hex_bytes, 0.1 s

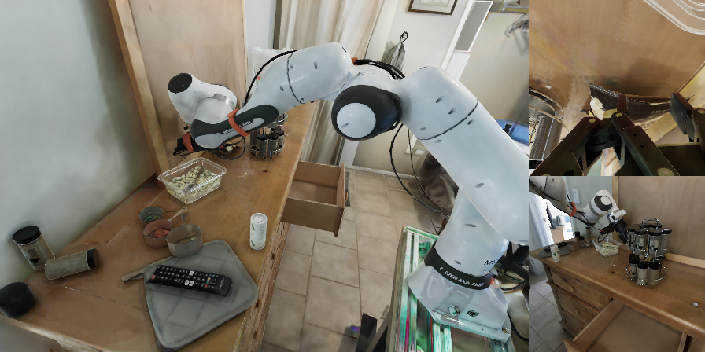R -181 442 889, 9 82 57, -100 8 4, 44. Camera 515, 3 54 84, 100 -5 0

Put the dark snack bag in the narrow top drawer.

7F57DF7E774D88385D1D0
